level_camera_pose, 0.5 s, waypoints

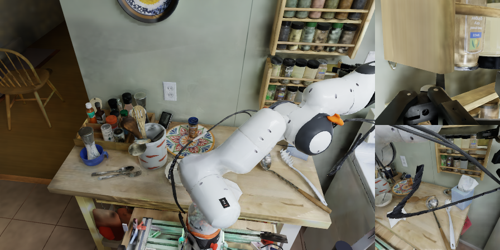R 625 538 1007, -53 16 83, -84 0 -54, 54. Camera 979, 0 64 77, 100 0 0
R656635502447516583416500446054

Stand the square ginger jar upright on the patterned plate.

R648636514447517583416500446054
